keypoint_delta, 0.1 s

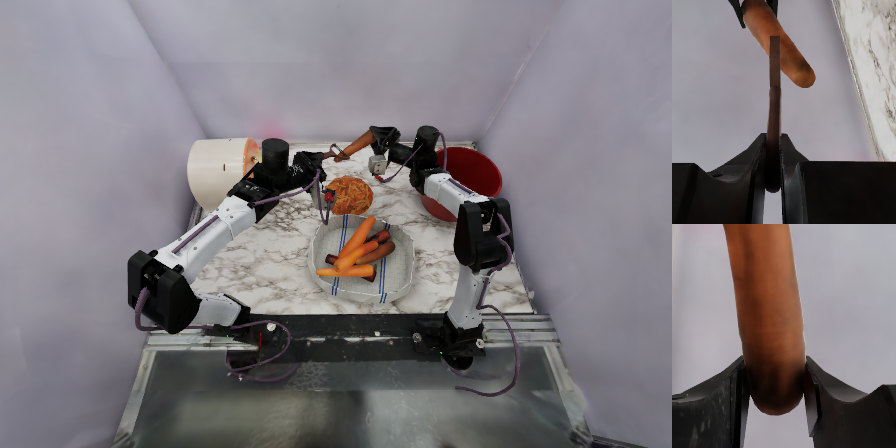R 113 593 654, -86 5 50, -1 -100 9, 38. L -40 553 521, 73 33 60, -27 94 -19, 10. Camera 853, 0 87 49, 100 0 0

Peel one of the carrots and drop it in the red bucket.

R500500500500462504500538496 L475516482498504499494523497
